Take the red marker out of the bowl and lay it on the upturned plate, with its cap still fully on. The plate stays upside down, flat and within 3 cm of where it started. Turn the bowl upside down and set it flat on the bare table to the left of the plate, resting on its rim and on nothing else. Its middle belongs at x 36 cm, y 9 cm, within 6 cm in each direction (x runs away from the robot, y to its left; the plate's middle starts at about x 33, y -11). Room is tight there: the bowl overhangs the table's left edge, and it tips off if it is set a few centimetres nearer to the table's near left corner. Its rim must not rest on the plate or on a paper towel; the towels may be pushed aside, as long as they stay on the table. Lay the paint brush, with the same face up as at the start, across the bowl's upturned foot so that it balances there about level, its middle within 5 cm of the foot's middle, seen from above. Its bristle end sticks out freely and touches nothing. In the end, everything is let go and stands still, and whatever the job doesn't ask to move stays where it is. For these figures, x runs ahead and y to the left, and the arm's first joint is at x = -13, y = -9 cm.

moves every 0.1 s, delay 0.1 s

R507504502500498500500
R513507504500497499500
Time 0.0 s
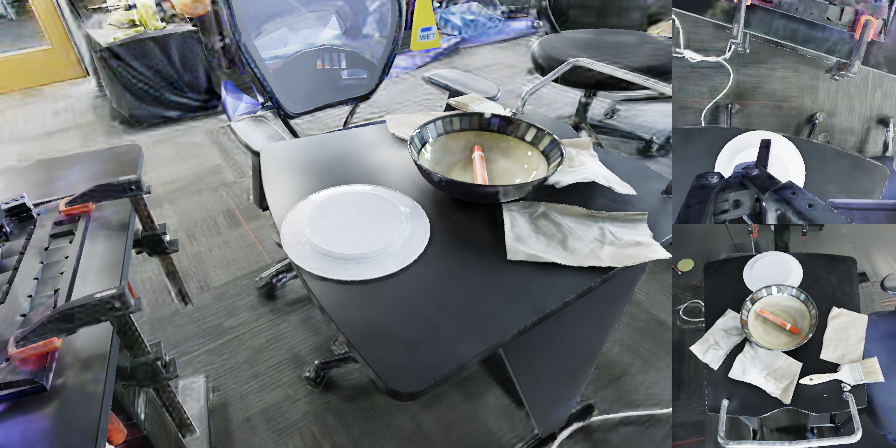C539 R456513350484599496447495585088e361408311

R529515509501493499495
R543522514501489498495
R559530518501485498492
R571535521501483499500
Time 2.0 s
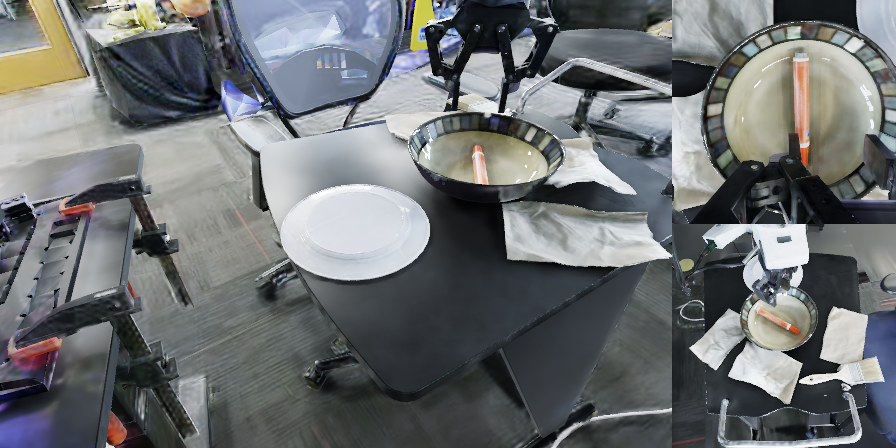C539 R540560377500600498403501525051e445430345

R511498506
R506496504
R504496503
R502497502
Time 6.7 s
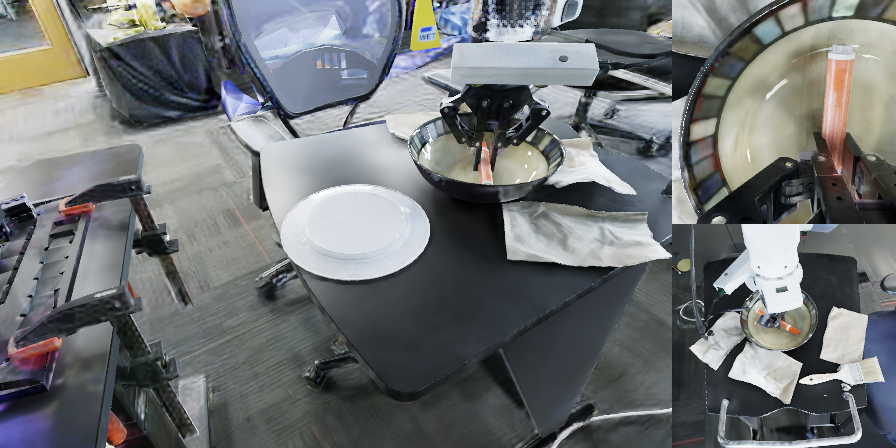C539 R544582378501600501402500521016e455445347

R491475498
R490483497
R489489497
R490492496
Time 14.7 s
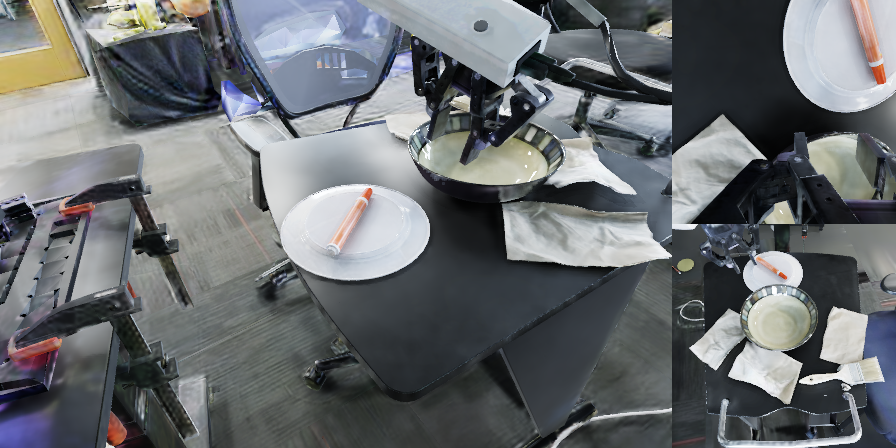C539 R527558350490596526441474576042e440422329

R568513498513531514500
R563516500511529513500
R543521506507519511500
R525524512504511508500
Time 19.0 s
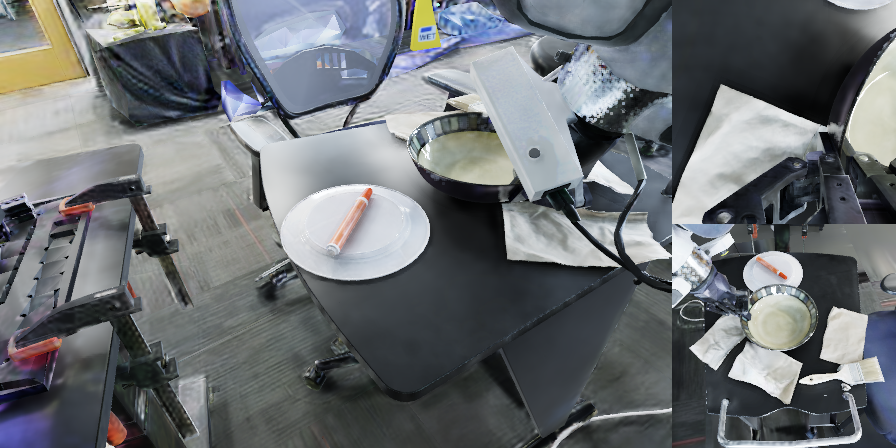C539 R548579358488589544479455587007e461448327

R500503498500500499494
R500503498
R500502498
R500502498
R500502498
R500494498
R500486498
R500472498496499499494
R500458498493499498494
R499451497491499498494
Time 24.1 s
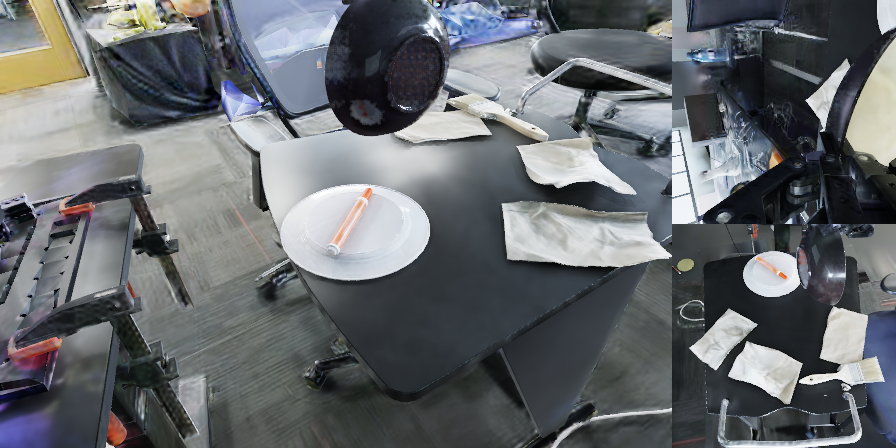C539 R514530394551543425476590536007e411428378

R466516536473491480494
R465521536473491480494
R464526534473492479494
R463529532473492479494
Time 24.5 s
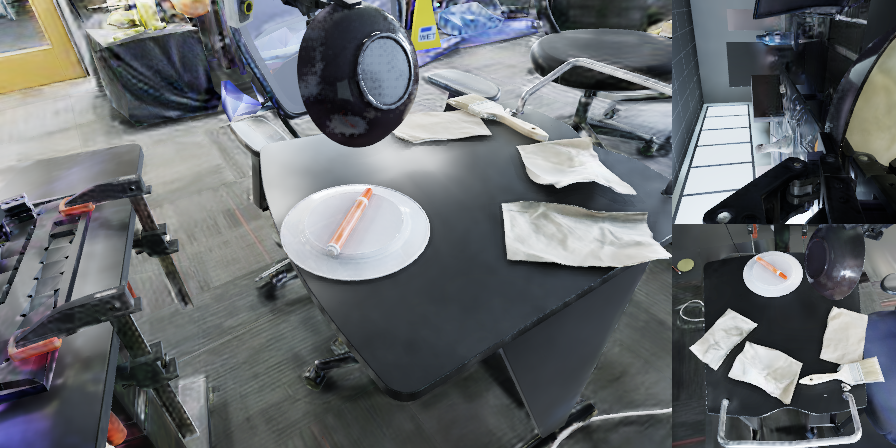C539 R501534403562514423492599512007e402441391

R468529528475493480494
R472529525477493482494
R481527519482495486494
R488526515486497489494
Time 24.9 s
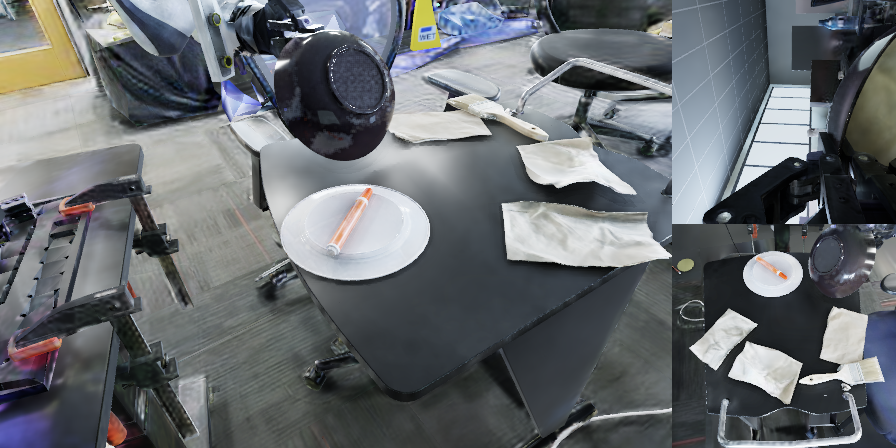C539 R489543410567486427510599490007e394460401

R496521509491499493494
R501517505494500496494
R503513502496501498494
R503512500497501499494
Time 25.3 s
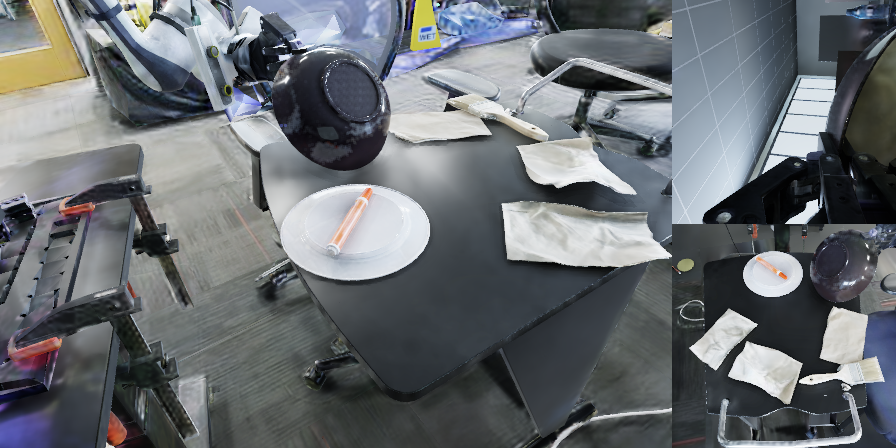C539 R486550413568476431518597484007e392473404

R503511499
R503510498
R503510497
R503510497
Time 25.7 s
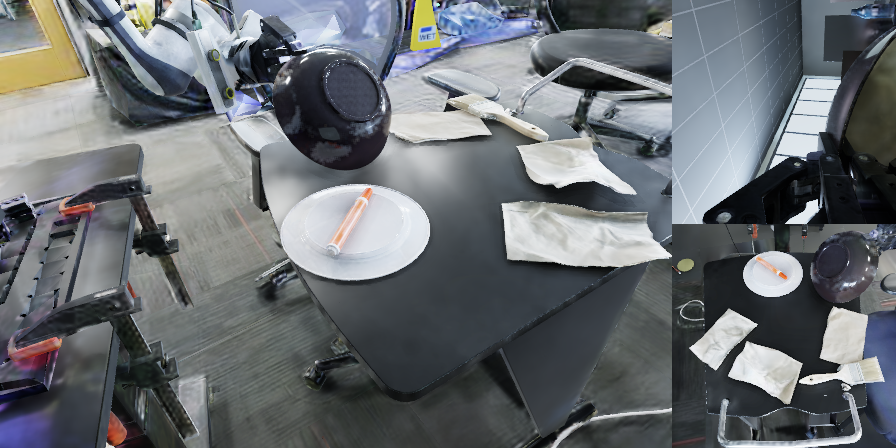C539 R486550414568474431519597483007e392475405

R503509496
R502509497
R502508497
R501508498
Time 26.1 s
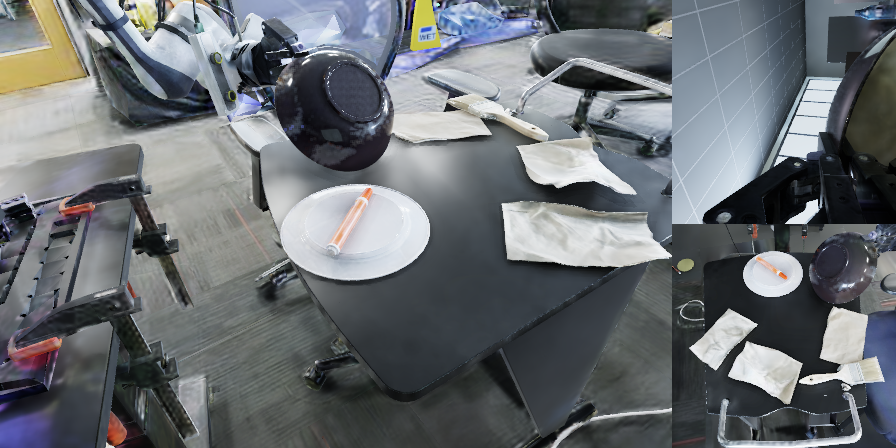C539 R487551414567473431520596482007e392476405

R500507498499501503494
R500507499
R500506499
R500506498
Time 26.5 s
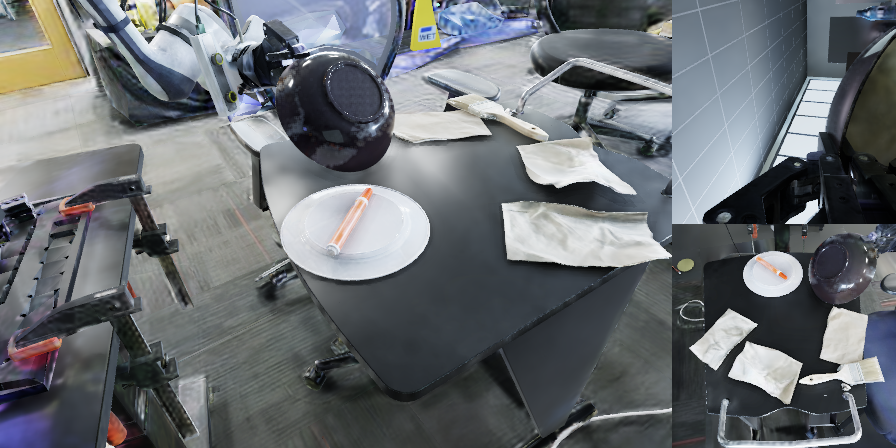C539 R487551414567472431520596480007e393477405

R499506498
R499506498
R499506497
R496505501502500502514
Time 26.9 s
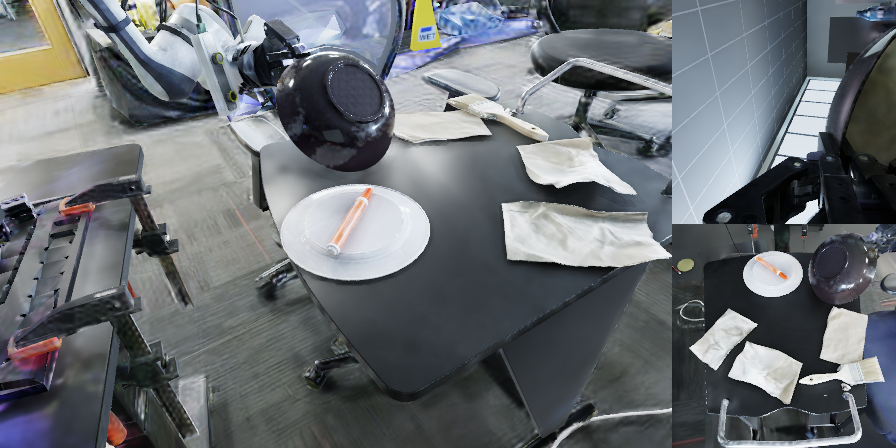C539 R487551414567472431519596480007e393477405

R493504504503500503507
R488511509504500504515
R485511513504501503505
R483515516505501503514
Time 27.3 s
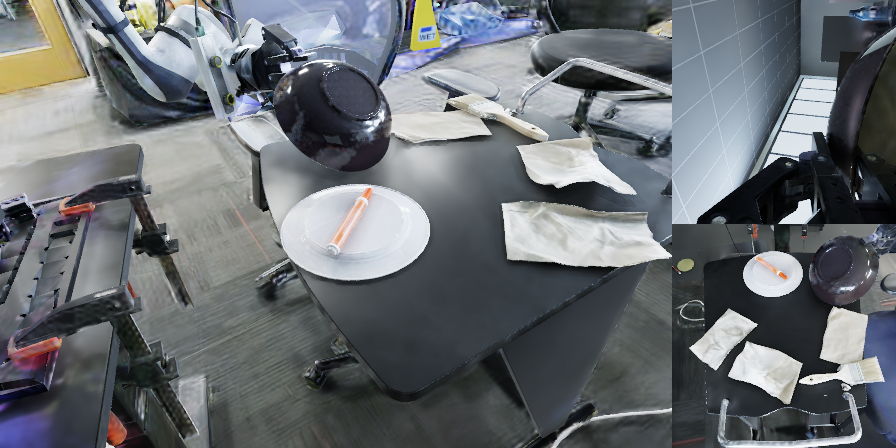C539 R486554415568476431516597481019e393478405

R482519517505501503507
R483523516505501503514
R485525515505501503508
R487527513505501503514
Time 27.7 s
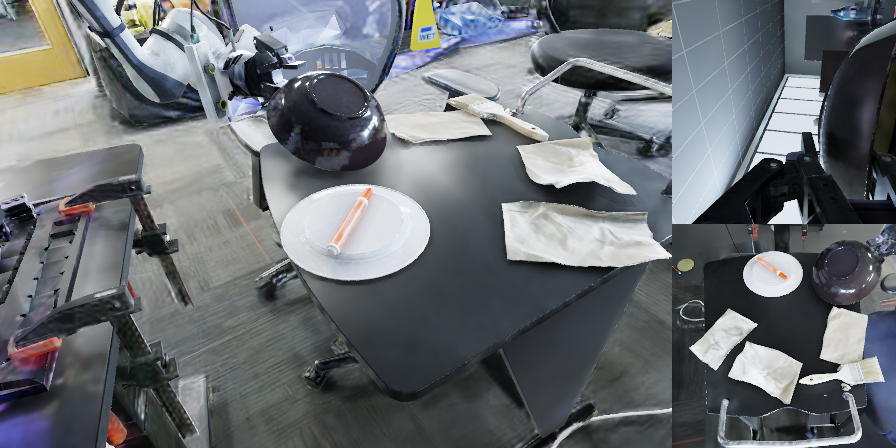C539 R481561419569482430511598486035e393481405

R489529512505501503508
R491530511506501503514
R493531509506501503508
R495526508505501502510
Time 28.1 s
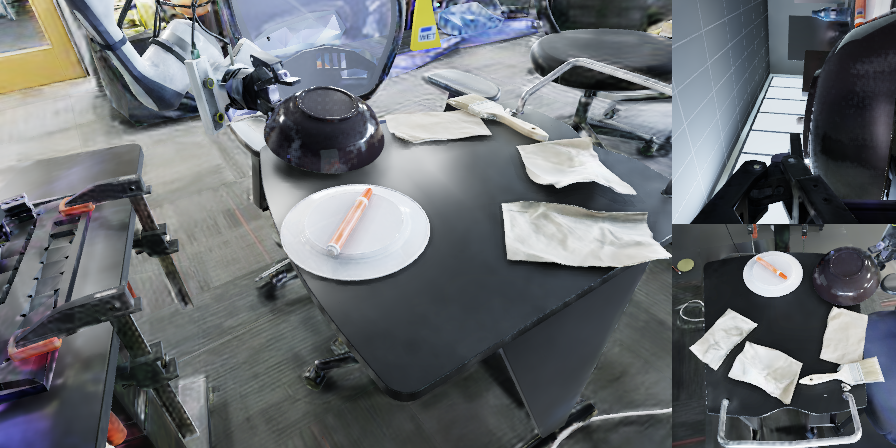C539 R478571421570488429506599490052e394487405

R496521506505501501500
R497517505504501501510
R496514505504501500507
R496509505503501500516
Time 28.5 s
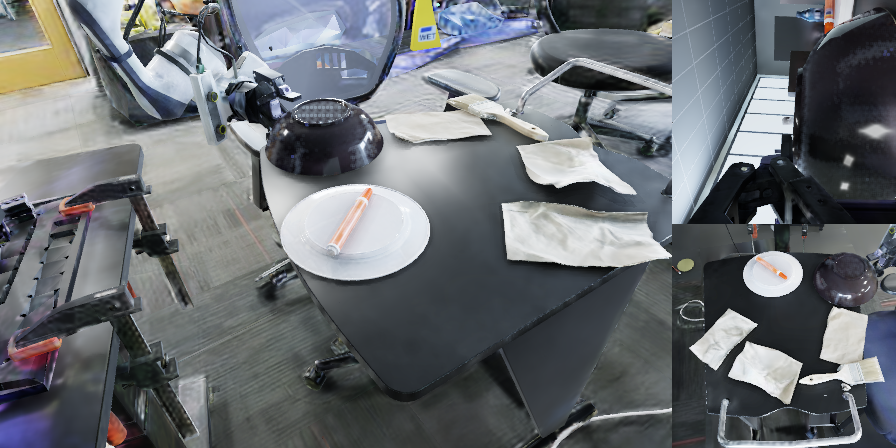C539 R478579422570493429503600493063e395492405

R496507505503500499511
R495504504502500499508
R495502503
R496501502
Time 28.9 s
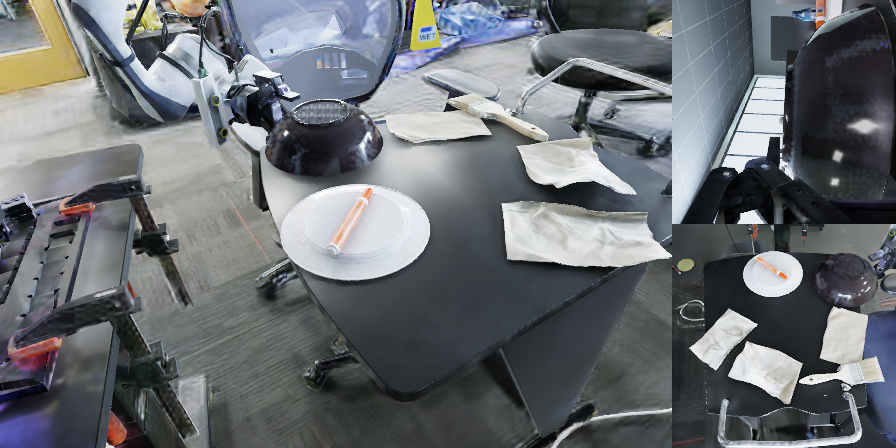C539 R478581423570494429503600494077e396494404

R496500502
R496499502
R496499502
R497498501
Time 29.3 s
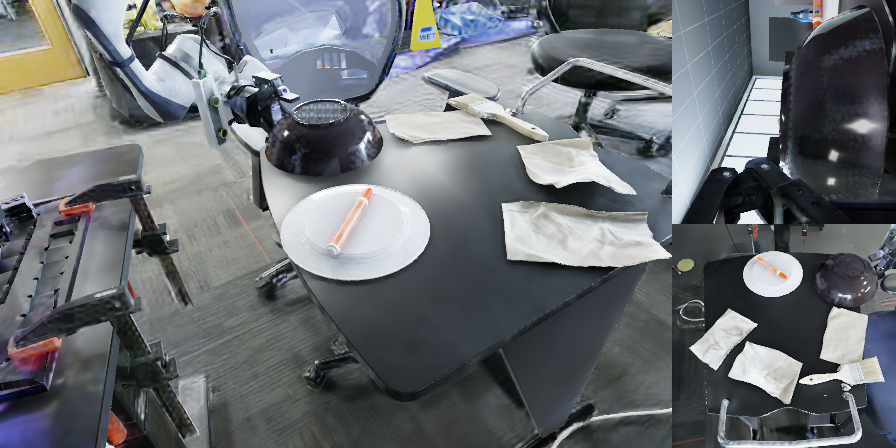C539 R478582423570495428502600495077e396494404

R498498501
R499497500
R500498500
hold
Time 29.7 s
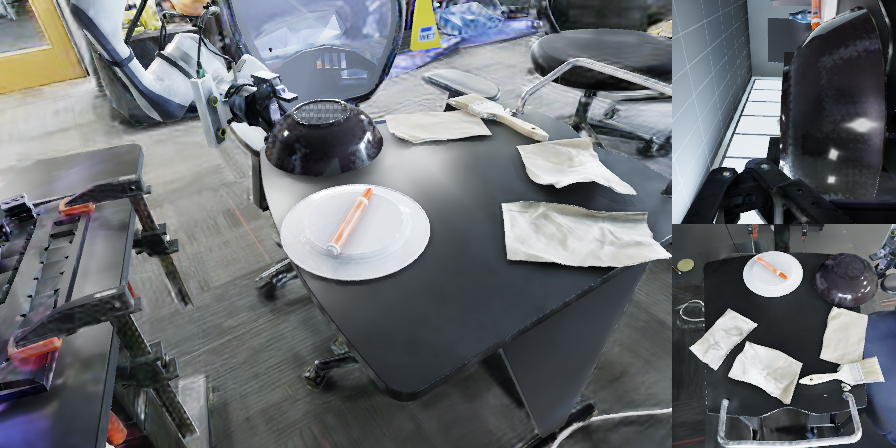C539 R477582423569495428503600496077e395494404

hold
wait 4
R494499505
R488499511
R479499521
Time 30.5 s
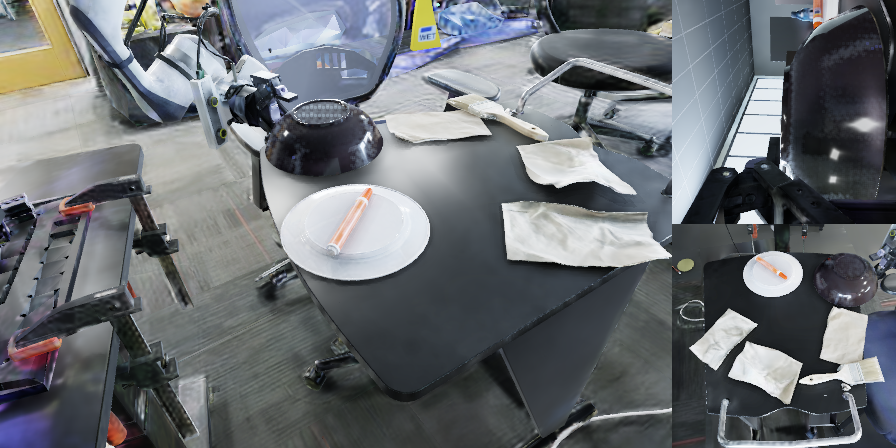C539 R477582424570494429504600496077e394495404

R471500529
R471490530503501504500
R474481527505501507500
R485458517512502514500
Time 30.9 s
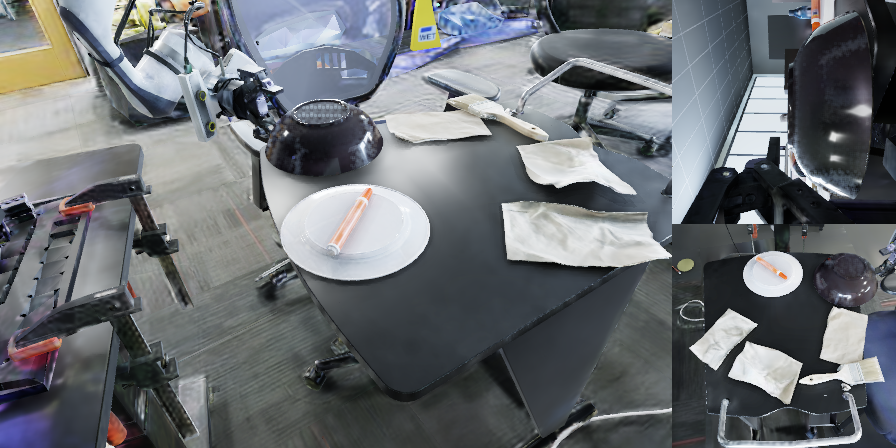C539 R470580431571496429504600498077e391494404

R493435508517503520500
R509428499524508524500
R519428489529513526500
R531447480531519523500
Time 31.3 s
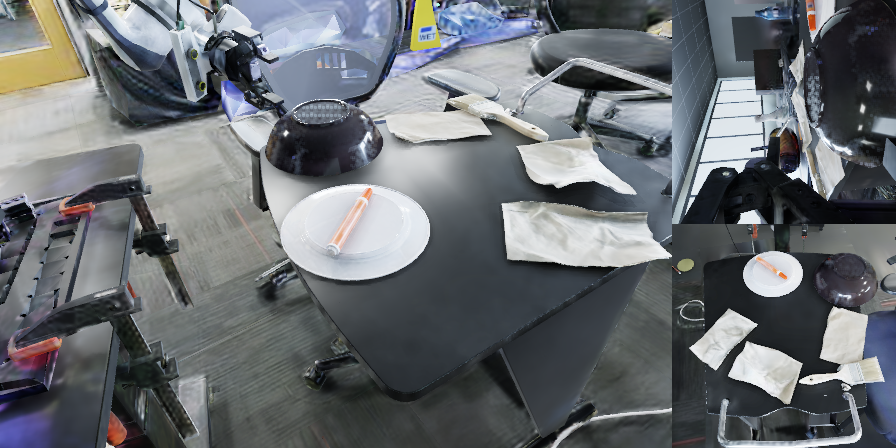C539 R470566437568516428493599515077e393476404

R540468476530522520500
R545487477529525516500
R547499481527526513500
R547504487526526511500
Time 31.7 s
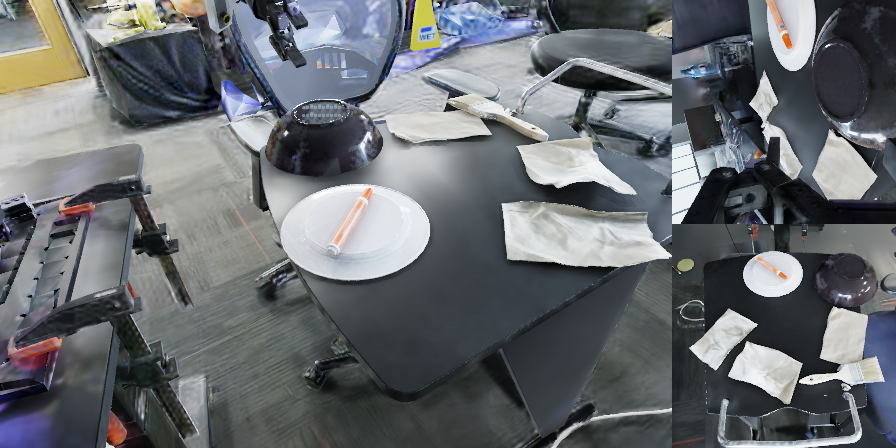C539 R484554432544549425485587547077e406453397

R548503493527526510500
R550502497527527508500
R552499499528527506500
R554499500528528504500
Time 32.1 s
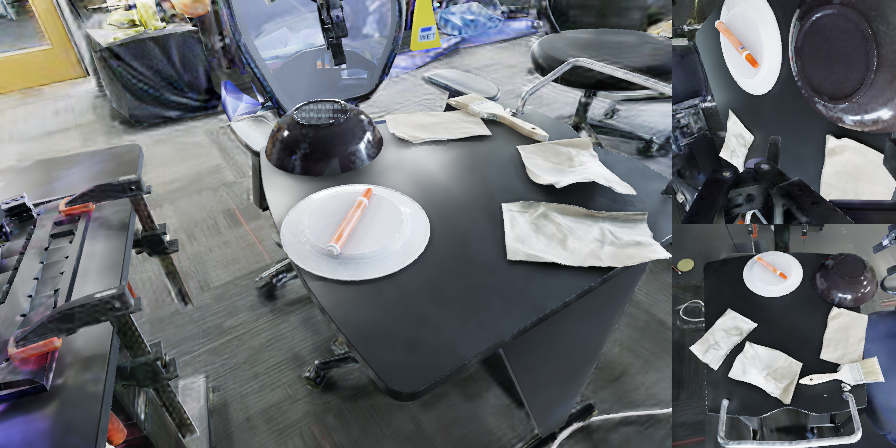C539 R499556427518571431496570571077e421451390

R556501500528528501500
R557503499527529498492
R558506499526530496492
R558509499525530494490
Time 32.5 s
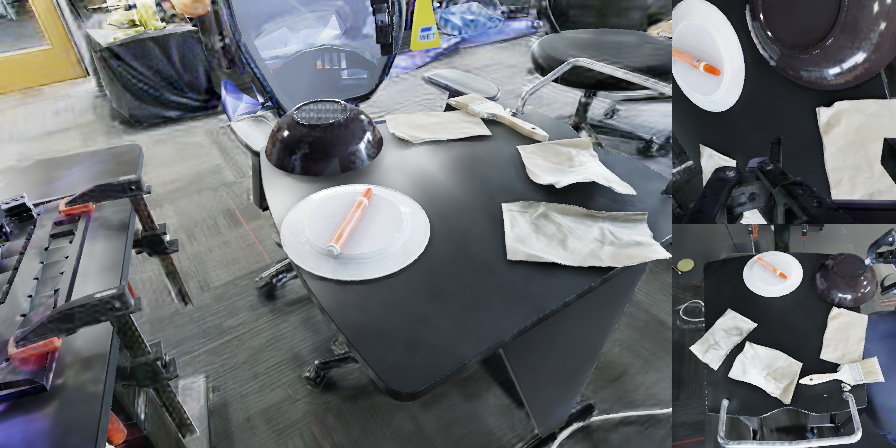C539 R517556424499587451520548586071e434452382

R558511499524530492495
R557513499523530489489
R556513499522530487494
R554513498521530486489
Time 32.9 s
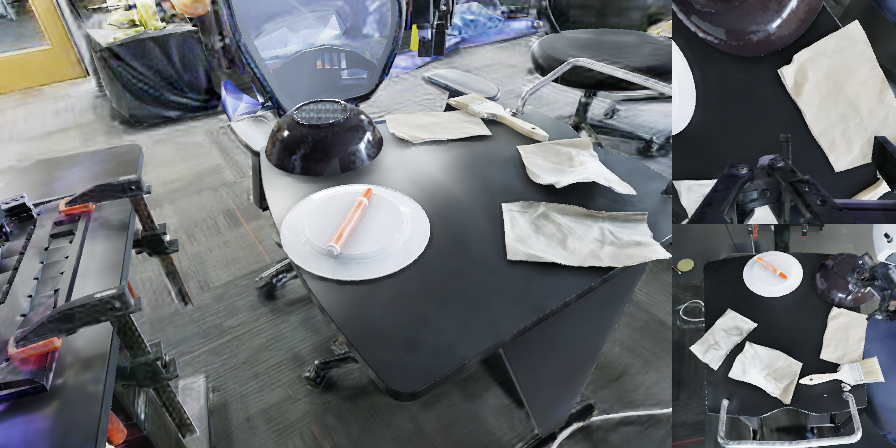C539 R535558422496597475550523583060e443453375

R552513496521530486495
R552514494521530486490
R552515492521530486494
R547525493518526488492
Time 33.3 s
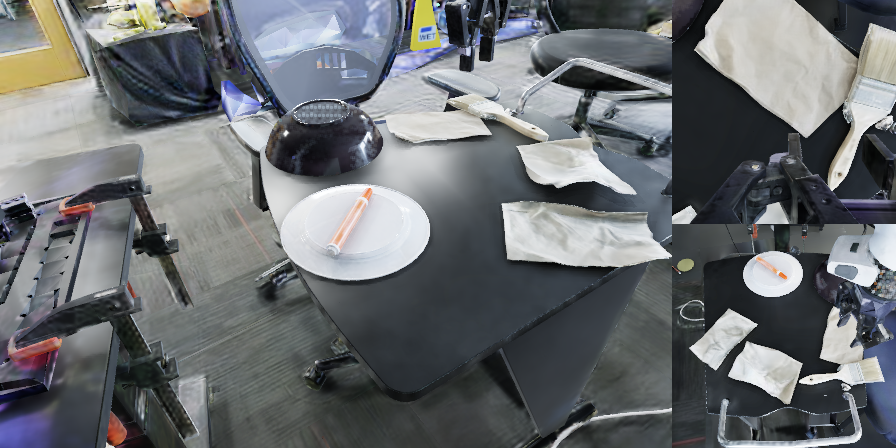C539 R550562421506600494573500569051e447454371

R542535495515522491500
R528537501509514494500
R519535506506507497500
R512522510504503498500
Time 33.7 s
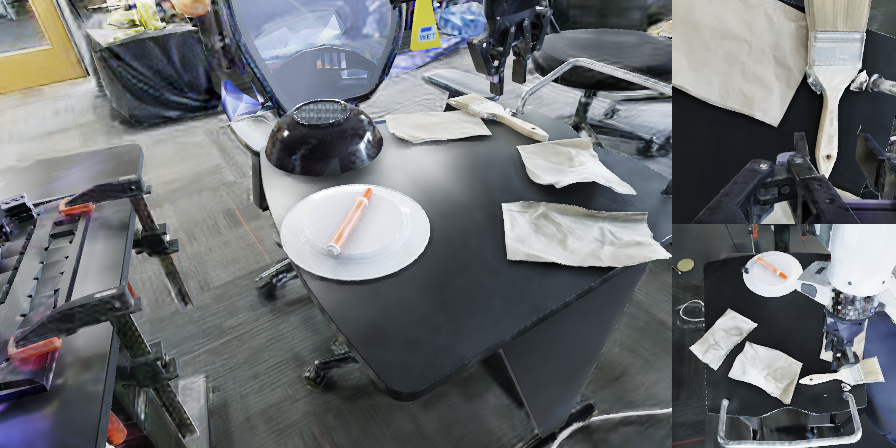C539 R563571417517598507587482547042e452460368

R509510510503501499500
R508501508
R507497506
R506497504
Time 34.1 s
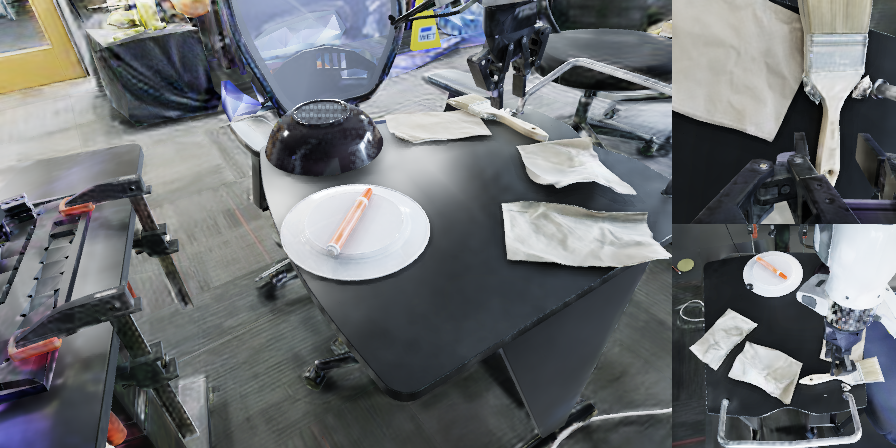C539 R564576418518598507587481545042e453465369

R504499503
R503501502
R501502501
hold
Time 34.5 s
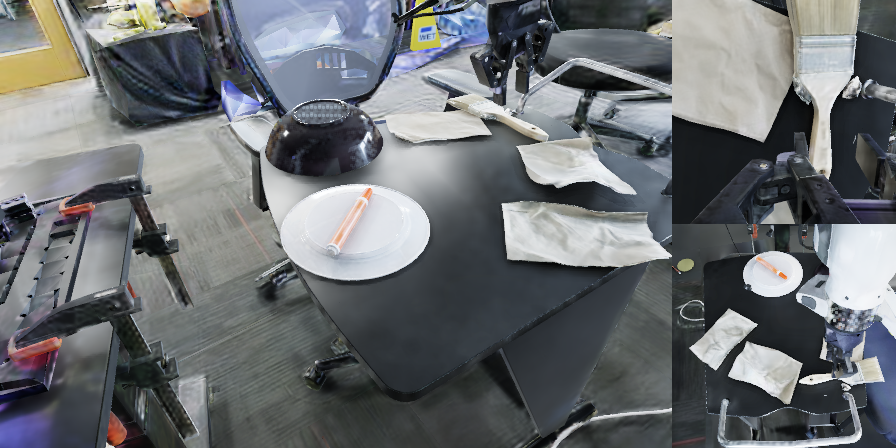C539 R566575419518598509587479544042e454465368

hold
hold
hold
hold
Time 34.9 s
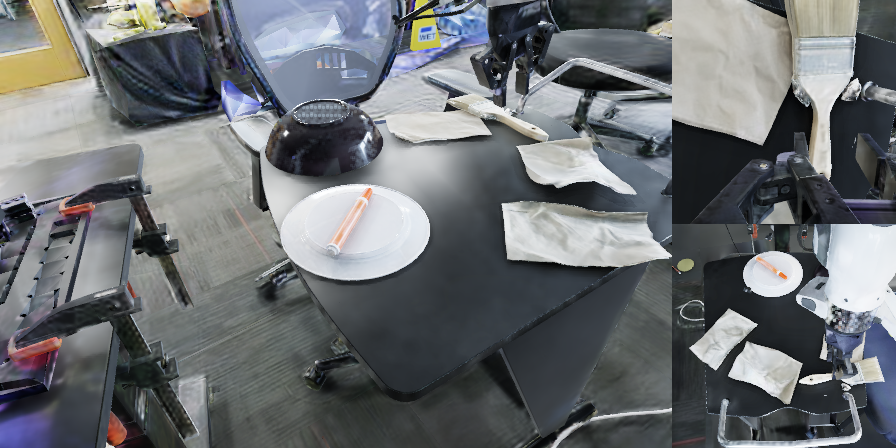C539 R566576420518598510588479544042e454466368

hold
hold
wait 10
R502507500
R503515501
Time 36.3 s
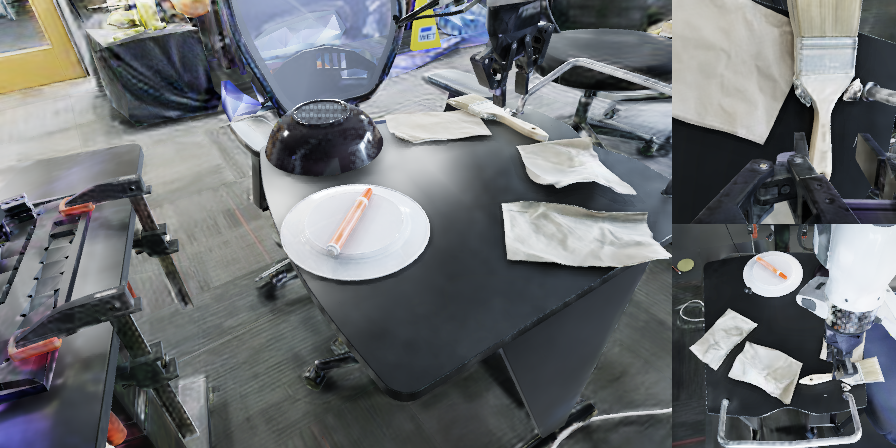C539 R565576420518598509587480545042e454467368

R506524502500499500494
R508531504500499499494
R510531504500499499495
R510527505
